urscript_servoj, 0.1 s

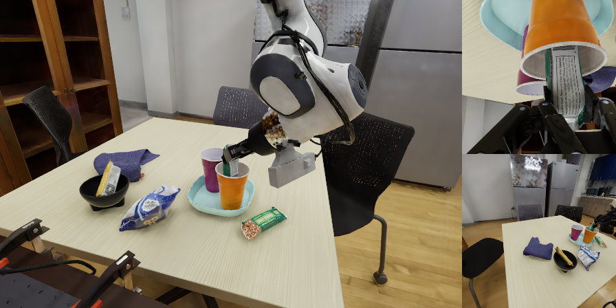R joints -19 37 -17 -114 71 115 -149, 546 -167 158, 37 68 -64, -88 48 1, 37. Camera 6 -339 436, 86 28 -43, 32 -95 4
servoj([-0.3247, 0.6537, -0.2907, -1.9857, 1.2423, 1.9985, -2.5943])
rq_move(147)

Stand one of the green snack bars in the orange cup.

servoj([-0.3223, 0.6849, -0.2828, -1.9734, 1.2660, 2.0309, -2.6136])
rq_move(255)
